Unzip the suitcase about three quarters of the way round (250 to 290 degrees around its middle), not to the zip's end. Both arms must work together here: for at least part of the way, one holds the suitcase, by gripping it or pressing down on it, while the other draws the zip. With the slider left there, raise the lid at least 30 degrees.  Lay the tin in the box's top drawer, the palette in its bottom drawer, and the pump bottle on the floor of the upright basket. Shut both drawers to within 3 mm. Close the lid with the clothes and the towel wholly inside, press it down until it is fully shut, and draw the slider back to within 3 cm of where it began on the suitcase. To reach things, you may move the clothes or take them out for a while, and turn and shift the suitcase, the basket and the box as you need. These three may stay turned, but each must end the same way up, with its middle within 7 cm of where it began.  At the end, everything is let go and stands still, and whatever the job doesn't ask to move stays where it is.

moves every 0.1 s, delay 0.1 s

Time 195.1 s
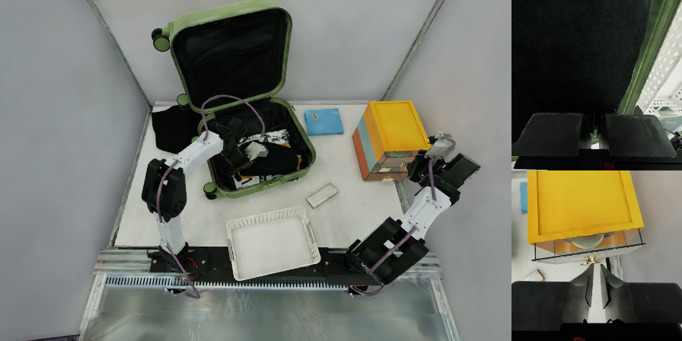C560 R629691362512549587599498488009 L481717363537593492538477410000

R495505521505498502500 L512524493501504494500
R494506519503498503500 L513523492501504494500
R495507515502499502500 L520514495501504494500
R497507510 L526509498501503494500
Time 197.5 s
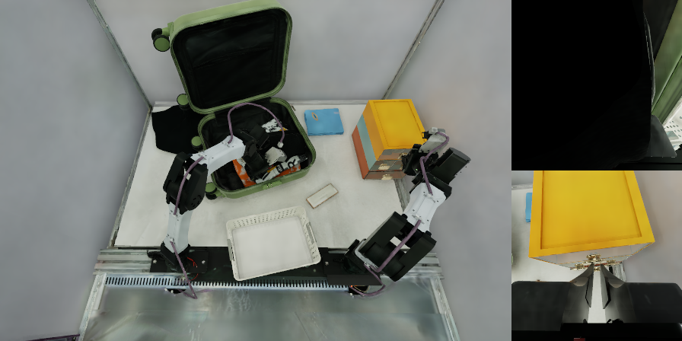C560 R628692370510544589599500489009 L498728365538592491534477409000

L504495500500500497500
L503496500
L502496501
L502496501
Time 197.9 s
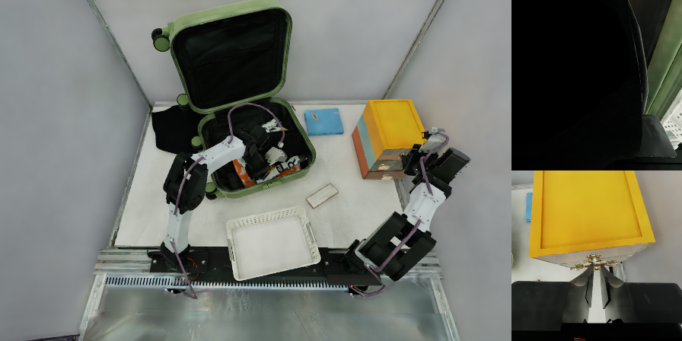C560 R628692370510544589599500489009 L499728365540591491534476409000

L501497501
L500497501
L500497501
L499497501
L499497501
L499498501
L499498501
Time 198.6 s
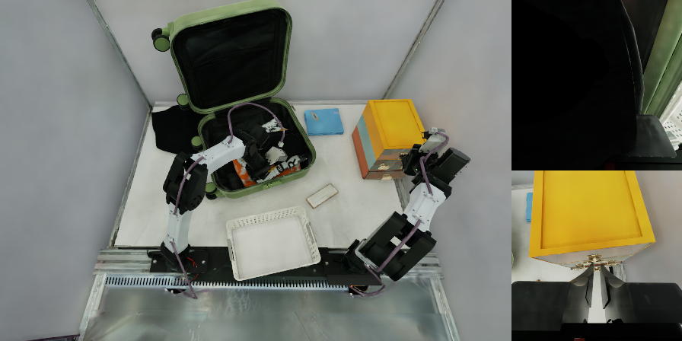C560 R628692370510544589599500489009 L499727365541591491534476409000

hold
L498501499
L498502499
L498502499
L498502499
L491492498
L485483497
R499502488 L479470496501499500500
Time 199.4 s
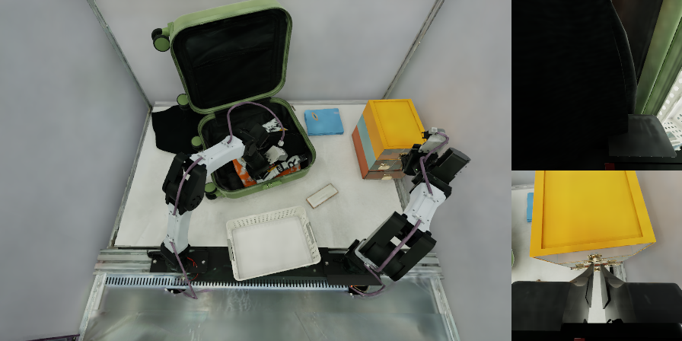C560 R628692370509544589599500490009 L500726365542591492534476409000

R498503476499499500500 L475460495503499499500
R497505468 L474460495504500499500
R504517470498499499500 L476462497505500499500
R509530477497498499500 L478466499504501500500
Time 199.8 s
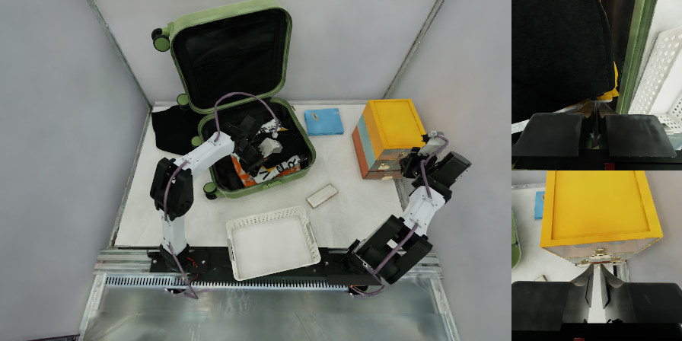C560 R625692367505542590600502494009 L495712366546589499535481408000

R511542485496497500500 L480469502504501500500
R514548491496496499500 L482477508503495502514
R517548495498496496500 L485483512503489502507
R517536496500498494500 L488491510502489503506
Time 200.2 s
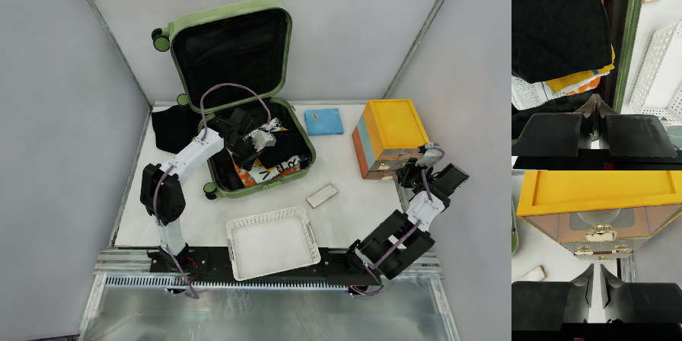C560 R625706363496546589600507501009 L490702368548587506537485408009

R518532500504500494524 L487498511501483504500
R519527504507502493524 L487500512501477505505
R517533506509503494537 L485503514501472505510
R514539506510504495521 L483507515501469505509
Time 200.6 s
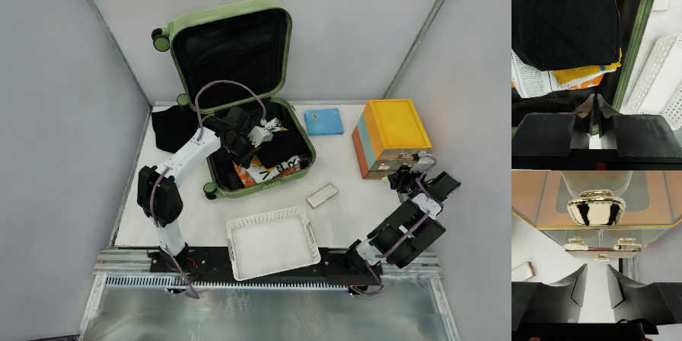C560 R625715365493543590600506505035 L489701369546588512548486414007

R514525504508505495514 L486508513501476505500
R513516507508505494508 L486510515502475505506
R513509510508505492507 L486511516502474505506
R510510513506505494505 L484512515502471505510
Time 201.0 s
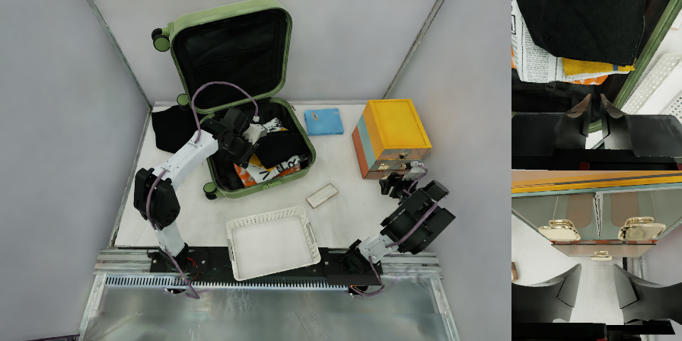C560 R626726366493538592600505505056 L486702371540589521566487426017

R506512515502505496500 L483511516503469505507
R508504518501506496500 L482510517503467505510
R510500519501507496500 L482510517504467505506
R510499513500507497500 L482510518504467505510
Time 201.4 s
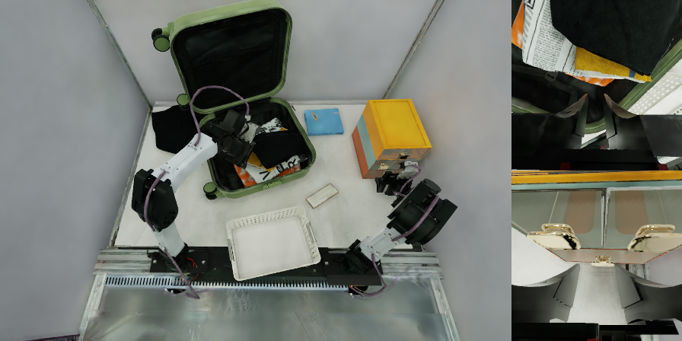C560 R624730372494534594600502506059 L483705373530590531585489448029

R510499508500506499500 L481511517504466505506
R511498503499506499500 L482511517504466505510
R511498502499505499500 L482511516504466506506
R511498502499505499500 L482512515503466506510
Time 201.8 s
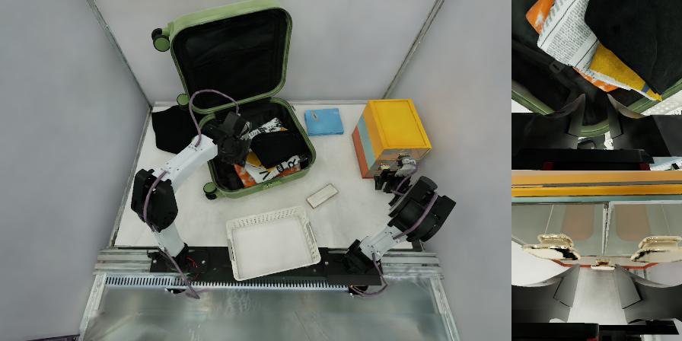C560 R624730374495534594600502505059 L480706375520590538595492471038

R511498502499505499500 L481513514503466507506
R511498501499505499500 L481515513502466507510
R511499501499504498500 L482518512502467508506
R509499501500504498500 L486519513500467509510
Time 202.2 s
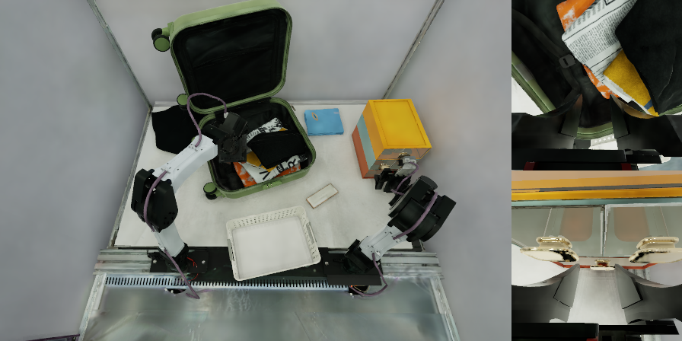C560 R625730374496534594600502503059 L476706378507589545600492499049

R507500500 L489518515500467509506
R504500499 L489519516500475508505
R503500499 L486521514500483508500
R502500499 L484522510500489508500
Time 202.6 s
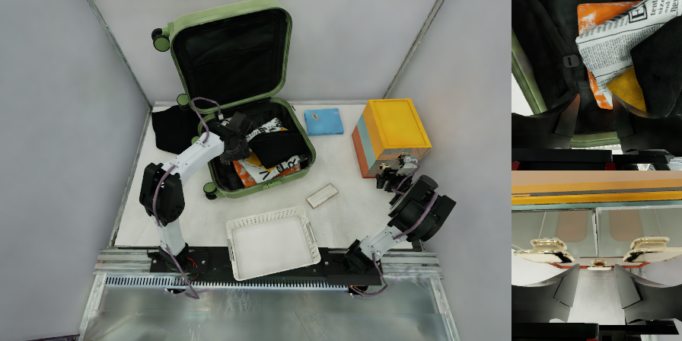C560 R626729374499535594600501501059 L476710382494589545597494525056

R502500499 L484523510500493508500
L485523509500495508500
L484525510500495508500
L484525510499496508500
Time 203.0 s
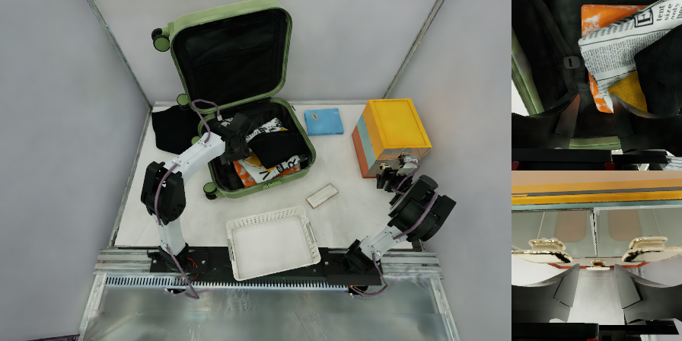C560 R626729374499535594600501501059 L476712383493589545596494527056

L484525510499496508500
L485525509499496507500
L486523507499497507500
L487520506499497507500
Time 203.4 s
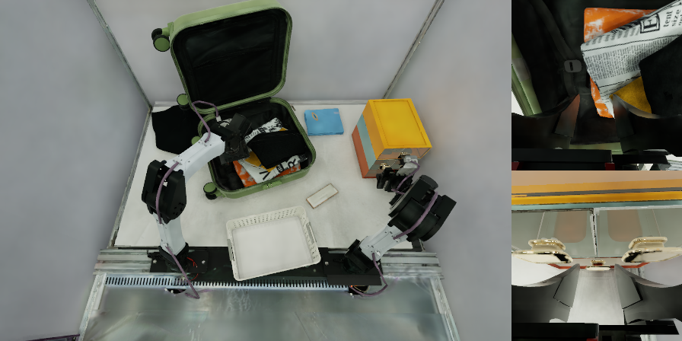C560 R626729374499535594600501501059 L474714384492589545596494529056

L488518505499498507500
L488517505499498508500
L488518504499498508500
L488517504498498508500
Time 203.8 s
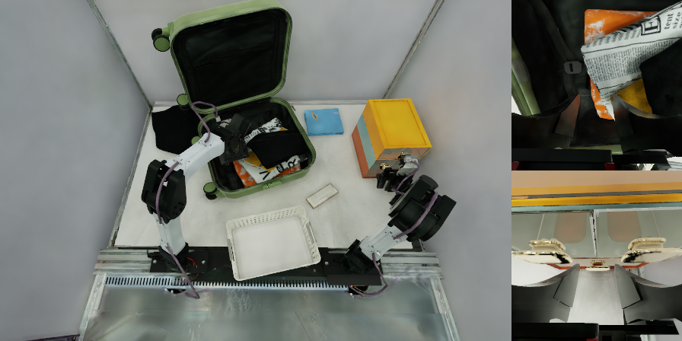C560 R627729375500534594600500501059 L474715385492589545595494529056

R498502499 L489516503498498507500
R498502499 L491510502499499505500
R498502499 L494502501501499503500
R498502499 L498498501
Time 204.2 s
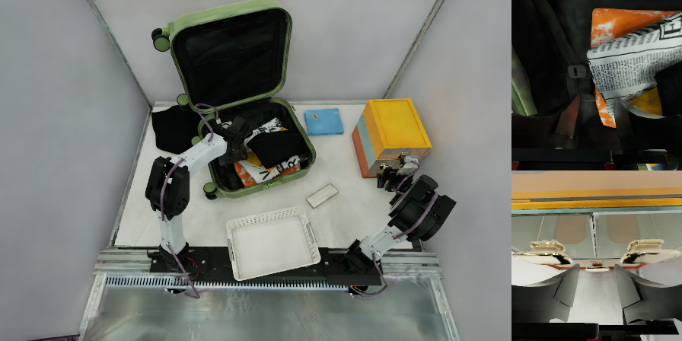C560 R627729375500534594600500501059 L472720386486589543595500531056

R498502499 L500497501
R498502499 L502496500
R498502499 L502497499
R498502499 L502497499
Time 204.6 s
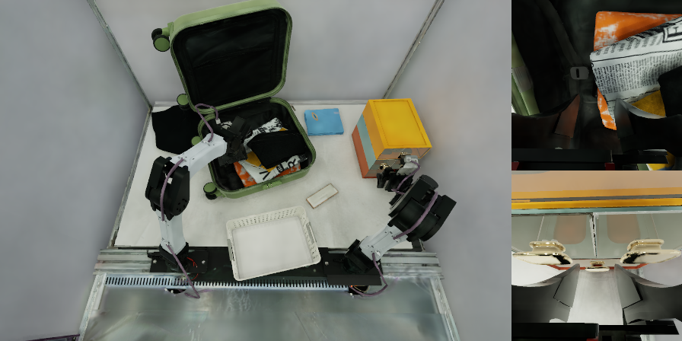C560 R627729375500534594600500501059 L471720386484589544595501532056

R499502499 L502497499
R499502498 L501497499
R499502498 L501497499
R498502499 L500497500
R498502499 L501497500
R499501499 L501497500
L501497500
L501497500
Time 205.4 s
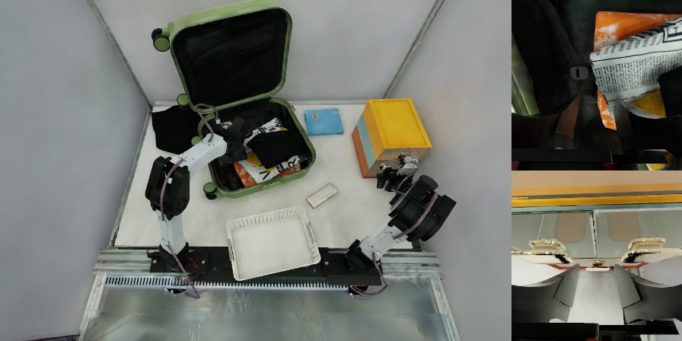C560 R626729375499534594600500501059 L471720386484589544595501532056

L501498500
hold
hold
hold
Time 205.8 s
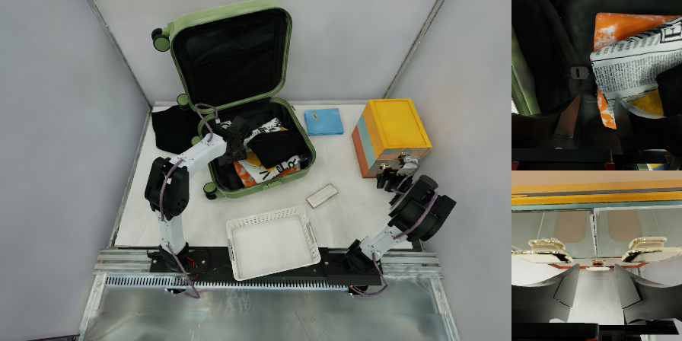C560 R626729374499534594600501501059 L471719386485588544595501532056

R499500500500499500460
R499500500500499500460
R499500500500499500460
R499500501500499501462
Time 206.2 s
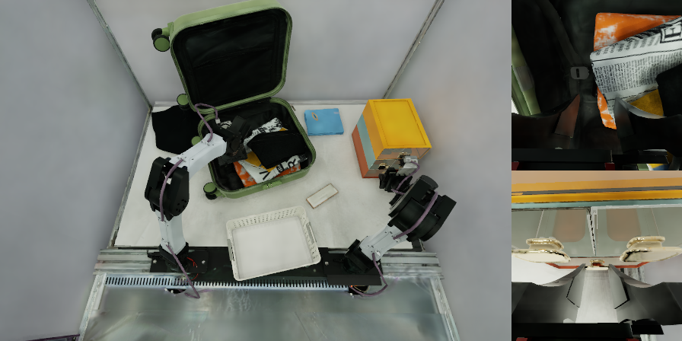C560 R627729374500535594600500500039 L471719386485588544595501532056

R499500501500499501462
R499499501500499501462
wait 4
R499500485493499500490 L501504501501505494500
R500501470486500500490 L501507502502510489500
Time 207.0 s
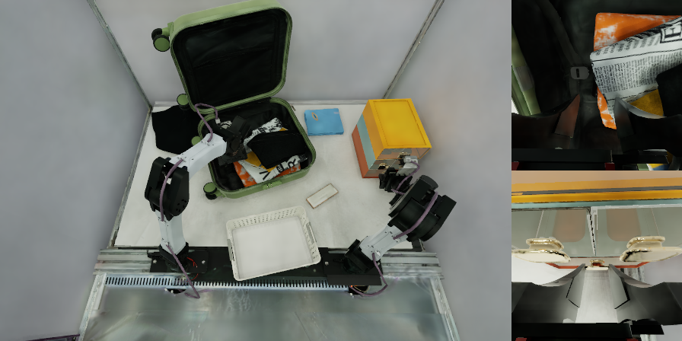C560 R627729374499535594600500500039 L471719386485588544595500531056

R499501469486500500490 L502507501502511489500
R499501463483500500490 L503504507504513486500
R500501461481500500490 L508503511506515484500
R500501467483500500490 L509504509505514486500
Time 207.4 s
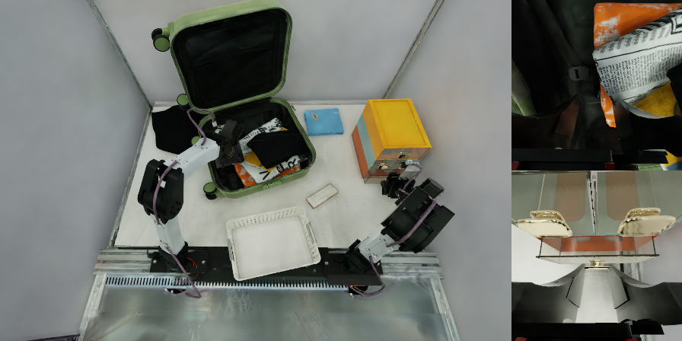C560 R627730365499547588600501501039 L470722385498590544597491524056

R500501462481500500490 L508506510504511490500
R501501458480501499490 L511507512504508494500
R501501463482501499490 L510506510504505496500
R501501460481502499490 L507512508502504498500
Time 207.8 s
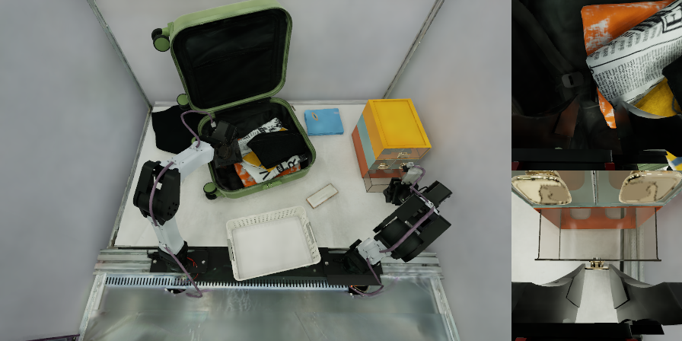C560 R626730355498561580600501502039 L471724387510588547597481516056

R502500461481502499490 L506516507
R503500460481503499490 L505518506
R503500462482503499490 L504521505
R504500466484504499490 L503521504
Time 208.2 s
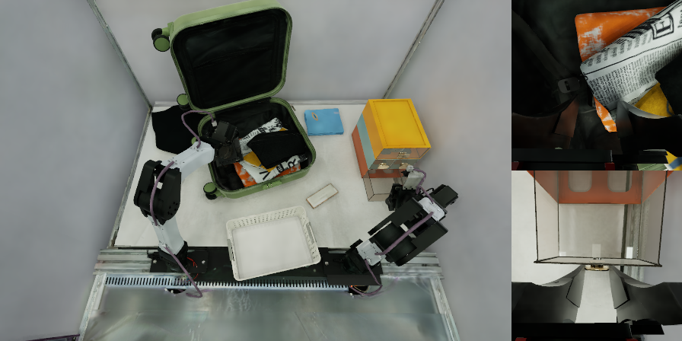C560 R626730344496572569600501504039 L472725389511586549597479515056

R504500471485504499490 L503520503
R505499474487504499490 L502518503
R505499477488505498490 L502517502
R505499478489505498490 L502517502
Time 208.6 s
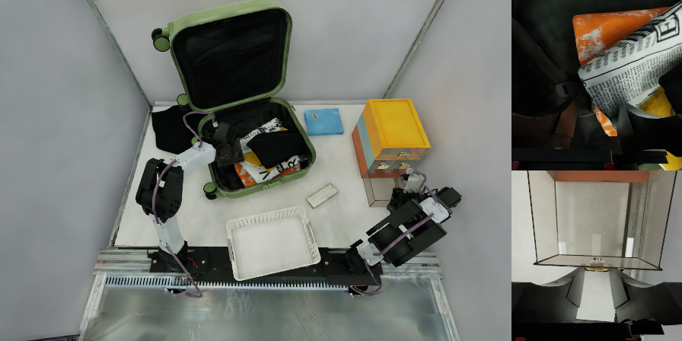C560 R626730339496578563600502505039 L472726389511586549597479515056

R505499479490505498490 L502517501
R506498479490505498490 L502518501
R506498482491505498490 L502518502
R507498485492505498490 L502517502
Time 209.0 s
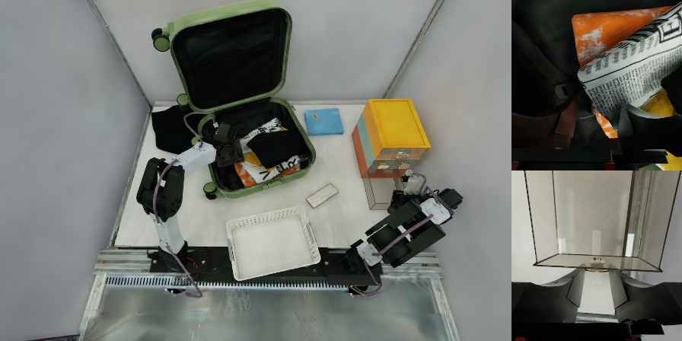C560 R625730337496580560600502505039 L473727390511586549597479515056

R507498486492505498490 L502516502
R506498487493505498490 L502515502
R506499487493505498490 L502514501
R506499488493505498490 L502514501
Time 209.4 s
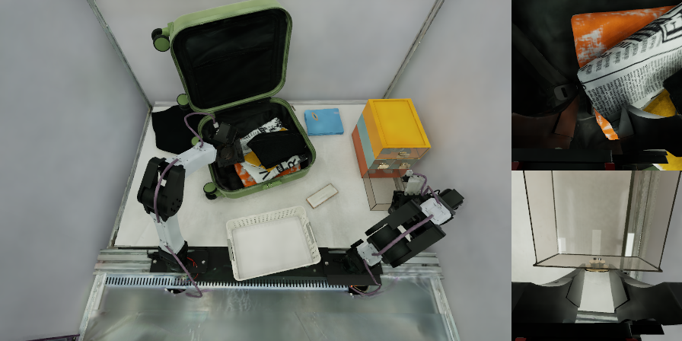C560 R626730336496580559600502505039 L473728390511586549597479515056

R506499489493505498490 L501514501
R506500490494504498490 L501513501
R505501492495504498490 L501508500
R505502494497503499490 L502502501
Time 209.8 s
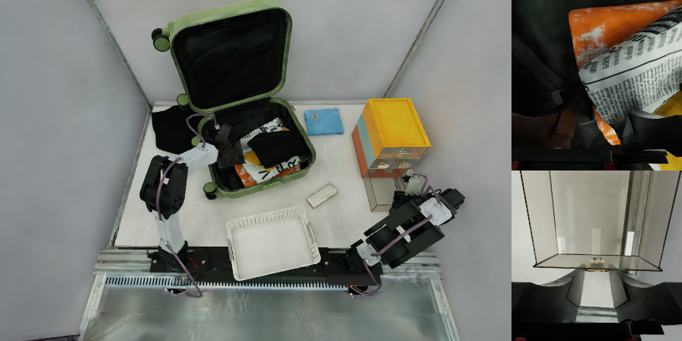C560 R626730334497582557600501503039 L473732390511587547597480514056

R504501498499503499490 L501499501
R503500501
R501499503
R501499504
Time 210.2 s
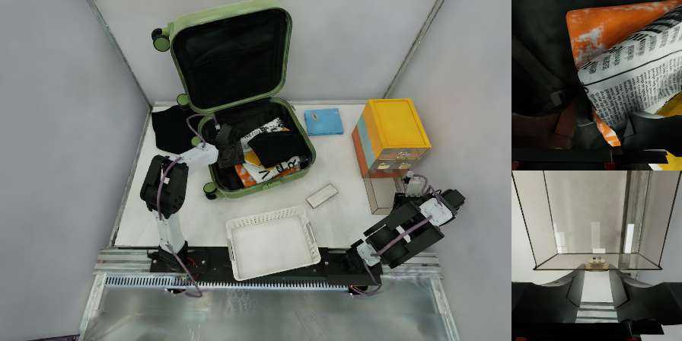C560 R626730332499585553600501500039 L473732390511587548597480513056

R501499504
R501499504
R501499504
R501499504
R501499504
R501499504
R501499504
R501499504
R501499504
R501499504
R501499503
R501499503
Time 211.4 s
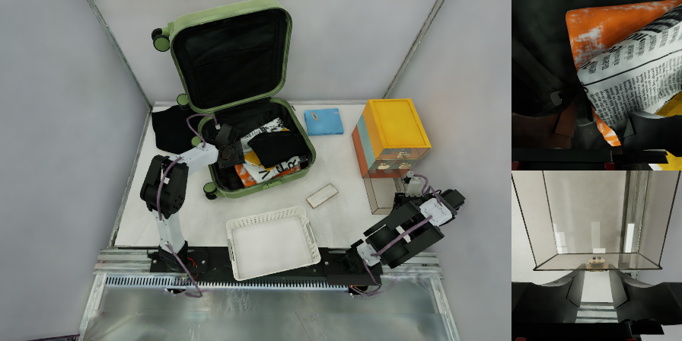C560 R627730332499585553600501500039 L473732390512587548597480513056

R501499502
hold
L500500500500500500460
L500500500500500500460
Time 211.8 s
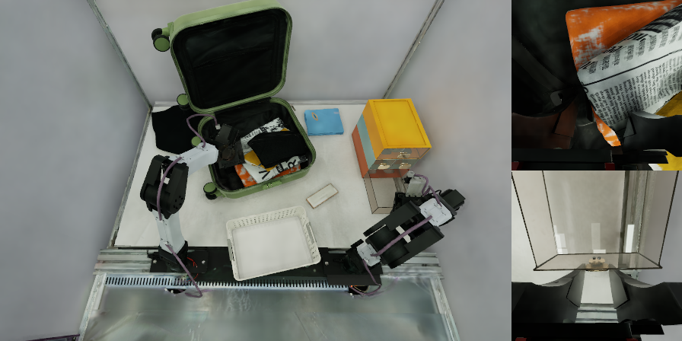C560 R627730332500584554600501499039 L473732390512587548597480513051

L500500500500499500460
L500500500500499501465
L500500500500499501465
L499500500500499500465
